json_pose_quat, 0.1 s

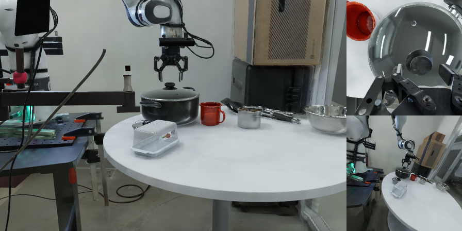R 493 179 167, -1 -1 -100, -100 -3 1, 70. Camera 341 -1095 346, 12 96 -25, 99 -13 0
{"arm": {"position": [0.493, 0.179, 0.167], "rotation": [0.007, 0.717, -0.697, -0.003], "gripper": 0.070}}

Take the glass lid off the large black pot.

{"arm": {"position": [0.490, 0.179, 0.154], "rotation": [0.001, 0.716, -0.698, -0.002]}}
